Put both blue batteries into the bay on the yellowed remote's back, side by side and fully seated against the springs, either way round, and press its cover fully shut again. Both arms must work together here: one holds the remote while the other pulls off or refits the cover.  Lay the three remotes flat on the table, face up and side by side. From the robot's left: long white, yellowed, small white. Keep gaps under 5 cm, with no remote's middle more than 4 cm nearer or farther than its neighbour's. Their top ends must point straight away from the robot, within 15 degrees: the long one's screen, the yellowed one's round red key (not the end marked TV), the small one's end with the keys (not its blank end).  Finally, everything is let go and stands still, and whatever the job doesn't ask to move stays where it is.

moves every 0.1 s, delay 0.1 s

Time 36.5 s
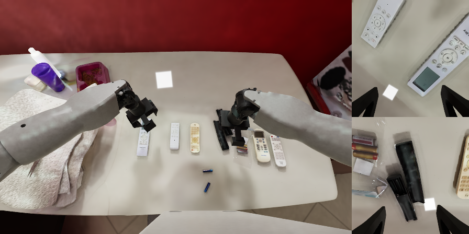C565 R549672319501600499400501504059e638604258 L466675328527596497422520441075e379599253 E500565

R466508501 L506489487493485492500
R466509500 L505489487492484492500
R466510499 L505490486492484492500
R466510499 L505490486493484492500
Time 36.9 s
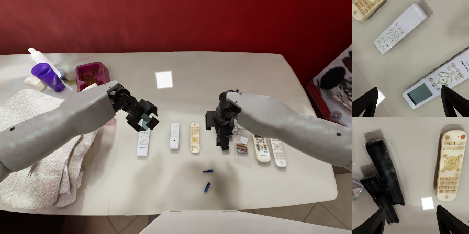C565 R538675320500600500400500504059e630610262 L469671324538592494438521424075e376599249 E500565

R467512498e477507515 L505490486493484493500
R468514496e479506514 L505490486492485493500
R472512500 L506489486492485492500
R474510503 L506490487493485492500e493501480
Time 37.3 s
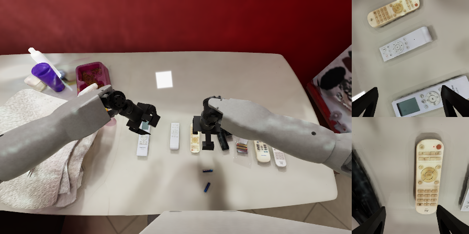C565 R526681317501600499400501503059e621614267 L472667319549587495460518410075e374598243 E500565

R483507501 L501495490496491496500e496501485
R490508500 L502497488495490496500
R494513499 L506492487493486493500
R497515499e496499503 L506490486493486492500
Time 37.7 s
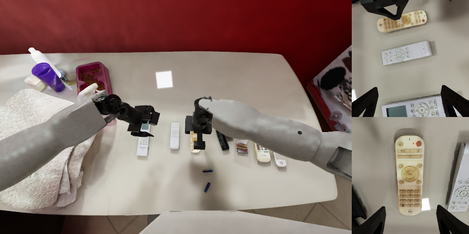C565 R519684319500600501400500504059e614617269 L475663316559581499481513403075e372599237 E500565

R498513499e498498503 L503493487494489494500
R498510499 L502495489495491496500
R498503502 L501496493497495498500
R498502502 L501496495498496498500
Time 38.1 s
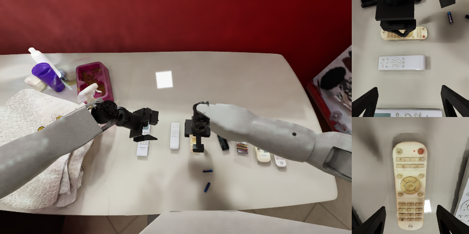C565 R518690318501600500400501503059e613617269 L477661312566575502497506400075e370598232 E500565

R499505500 L501494497497494497500
R499507500 L502494495497493497500
R499508499 L502495493497493497500
R499506499 L502495493497494497500
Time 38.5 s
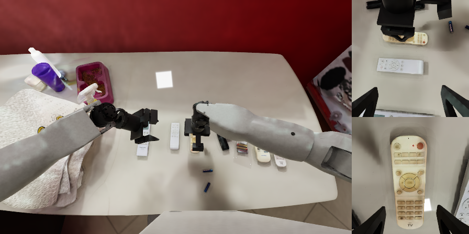C565 R518691319500600500400500504059e613618269 L478659311568573505505502400075e369598230 E500565

R499503499 L500497495498497498500
R499502498 L498499498
R499502498 L498498500
R499501498 L499497501
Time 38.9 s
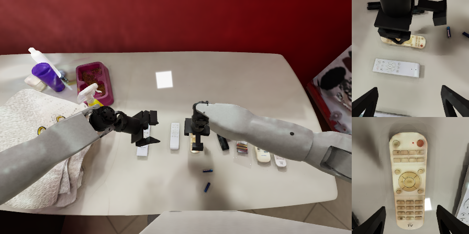C565 R518692320500600501400500504059e612618269 L479659309570571506510499400075e368598227 E500565

R499501498 L499498501
L499498501
L499498501
L499498501
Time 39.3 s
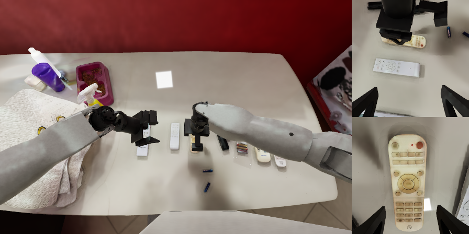C565 R518692319500600501400500504059e612618269 L478659309570571506510499401075e368598227 E500565

hold
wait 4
R503506498499499501500
R505512497
R508514495500499499500
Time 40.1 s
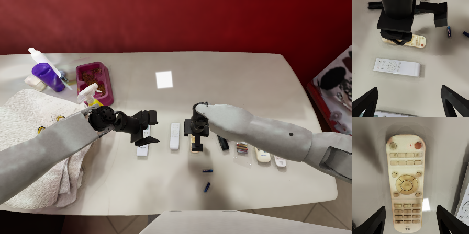C565 R518693319499600501400499503059e612618269 L478659309570571507510499401075e368597227 E500565

R506508496
R501505498
R498505501
R498506502
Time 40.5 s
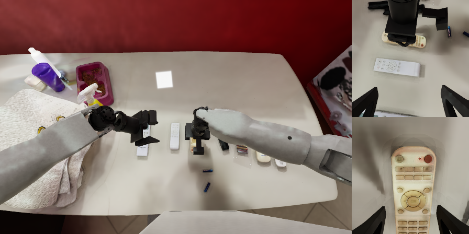C565 R519698317500600500400500503059e613619268 L478659309570571507510499401075e368597227 E500565

R497504500
R498504499
R500505500
R501504500
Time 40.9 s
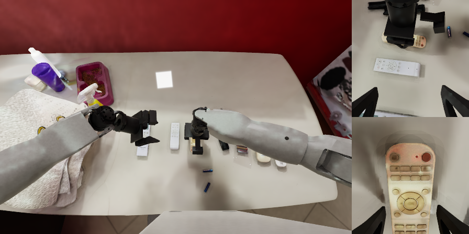C565 R519700318500600501400500503059e611620268 L478659309570571507510499401075e368597227 E500565

R500502499
hold
R500500500500500500460
R500500500500500500460
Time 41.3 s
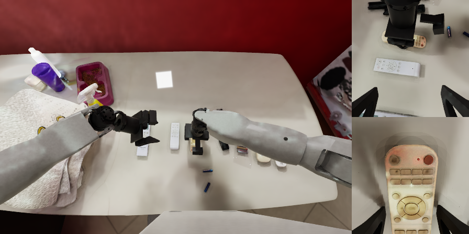C565 R519701318500600501400500503052e611620267 L478659309570571507510499401075e368597227 E500565

R500499500500500500460
R500499500500500500460
R500499500500499500460
R500499500500500500460
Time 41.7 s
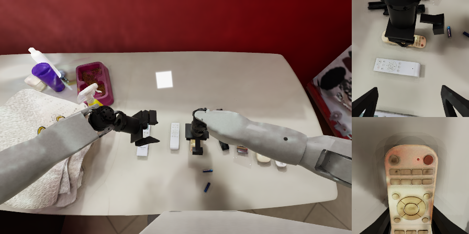C565 R519701318500600501400500503044e611620267 L478659309570571507510499401075e368597227 E500565

hold
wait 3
R501484502 L503498500497498497500
R502470503 L506498500494496493500
R502462505 L507499500492495491500
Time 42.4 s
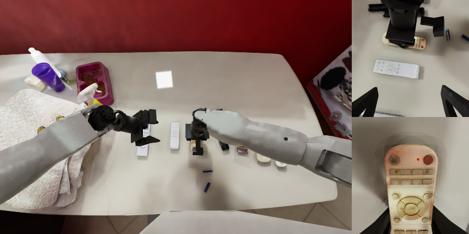C565 R519700316501600499400501502044e612620267 L479657309572569506512496401075e368598227 E500565

R502458510503500505490 L506502499490494489500
R501456512505500509490 L508501497489494488500
R503470507503500507490 L505502497493496492500
R504478504504500508490 L506501497492495491500
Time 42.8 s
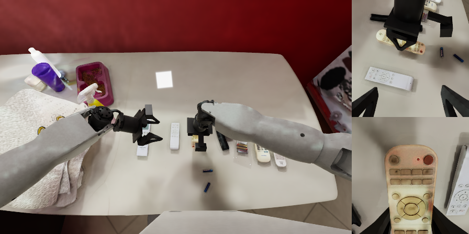C565 R519685318493600502400493502044e618616267 L481657309581558505518482403075e369600225 E500565

R501478504505500513490 L508498498489493488500
R502477504506500515490 L508500498488492486500
R508480508506501514490 L508501497488493486500
R507483505506501514490 L508501496488493486500
